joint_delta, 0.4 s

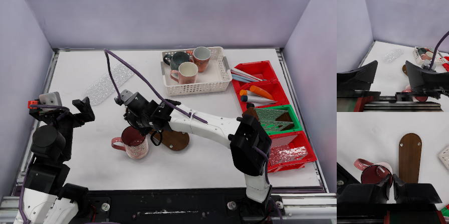R joints 59 111 91 -34 6 8, 257 102 122, 40 45 -80, 76 -65 1, 6. L joints -14 25 33 -6 -20 -8, 258 297 295, 99 11 3, 10 -98 15, 92. Camera -173 2 946, 52 -1 -86, -1 -100 0

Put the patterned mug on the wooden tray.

R504498506538514514494
